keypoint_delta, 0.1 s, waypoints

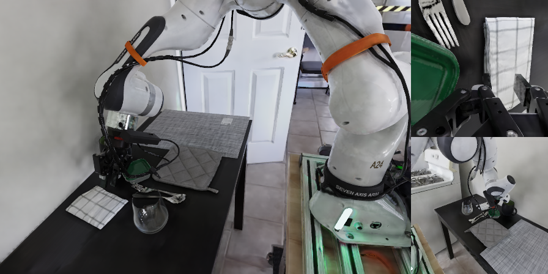R -320 498 540, -26 82 -51, -42 -57 -71, 30. Camera 546, -3 54 84, 100 5 0

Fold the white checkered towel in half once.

R498493501494496498499501504
